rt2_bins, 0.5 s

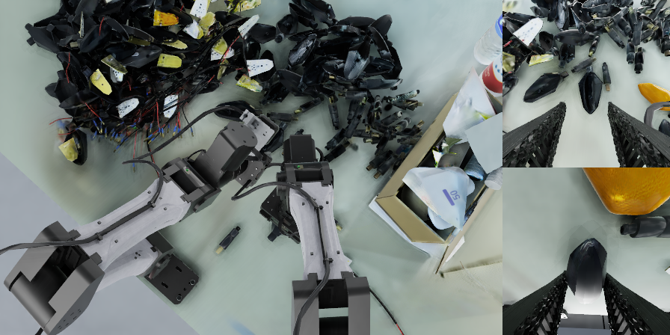R 221 47 19, -21 1 -98, 3 -100 -2, 49. L 295 185 69, 66 0 -75, 0 -100 0, 60. Camera 77 6 1052, 18 15 -97, 65 -76 0

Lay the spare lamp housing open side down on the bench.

0 128 128 128 128 128 128 150 128 128 128 128 128 128 93
